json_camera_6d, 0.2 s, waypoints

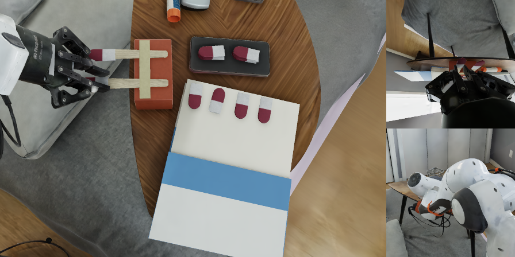R -162 -85 623, 60 16 78, -7 -97 25, 25. Camera 629, 3 -27 -96
{"arm": {"position": [-0.162, -0.085, 0.623], "rotation": [-0.797, 0.202, 0.569, -0.068, -0.966, 0.248], "gripper": 0.025}}

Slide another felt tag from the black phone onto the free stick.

{"arm": {"position": [-0.154, -0.085, 0.624], "rotation": [-0.792, 0.205, 0.575, -0.066, -0.965, 0.254], "gripper": 0.000}}
